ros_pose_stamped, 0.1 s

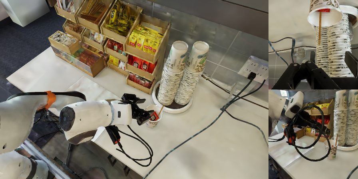R 486 -322 215, 75 -35 -56, 42 91 0, 60. Camera 170 -472 836, 47 32 -82, 57 -83 0
pose: {position: {x: 0.4862, y: -0.3219, z: 0.2152}, orientation: {x: 0.191, y: 0.863, z: -0.100, w: 0.456}}
gripper: {position: 0.0598}

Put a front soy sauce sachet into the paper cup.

pose: {position: {x: 0.4815, y: -0.3202, z: 0.2201}, orientation: {x: 0.185, y: 0.864, z: -0.098, w: 0.458}}
gripper: {position: 0.0599}
